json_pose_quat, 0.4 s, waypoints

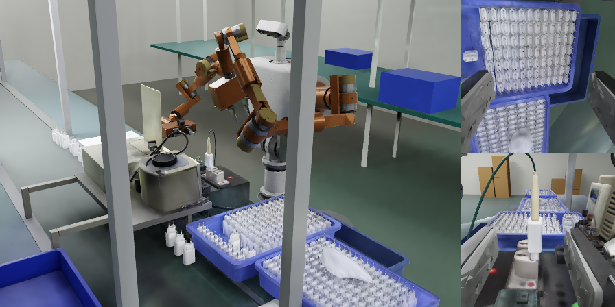R 225 -295 262, 1 100 0, 100 -1 0, 33. L 296 210 478, -34 -3 -94, -94 -1 34, 46. Camera 1241 1540 933, -53 -78 -34, -83 56 0
{"right": {"position": [0.225, -0.295, 0.262], "rotation": [0.501, -0.501, -0.496, -0.502], "gripper": 0.033}, "left": {"position": [0.296, 0.210, 0.478], "rotation": [0.132, 0.703, -0.690, -0.110], "gripper": 0.046}}

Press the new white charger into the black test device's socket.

{"done": true}
